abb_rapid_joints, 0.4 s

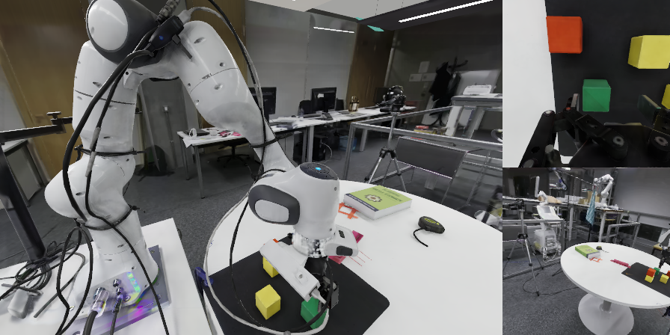R joints -17 19 -21 -135 16 153 -56, 391 -328 85, 0 -1 -100, -8 100 -1, 86. Camera 113 -578 575, 43 82 -37, 88 -48 -3
MoveAbsJ [-17.5,18.9,-20.7,-135.4,15.9,152.8,-56.4], vmax, fine, tool0;
g_MoveTo 86.1;

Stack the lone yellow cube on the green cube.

MoveAbsJ [-13.8,5.4,-23.6,-154.2,8.1,158.7,-49.4], vmax, fine, tool0;
g_MoveTo 86.6;
